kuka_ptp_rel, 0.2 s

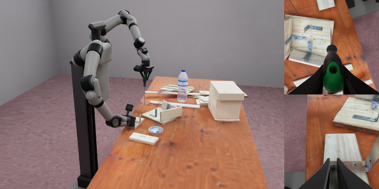R joints -32 50 -88 -80 26 -42 -24, 264 -49 30, 5 94 -34, 100 -6 -1, 10. L joints -121 49 -113 -122 35 26 -51, 294 118 283, 0 0 -100, -95 30 0, 24. Camera 923 -1647 847, -33 88 -34, 94 35 0

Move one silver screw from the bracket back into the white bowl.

R: PTP_REL {A1 0.06, A2 -0.06, A3 0.11, A4 0.10, A5 -0.47, A6 -0.19, A7 0.42}
R: GRIP(0.0)
L: GRIP(13.3)
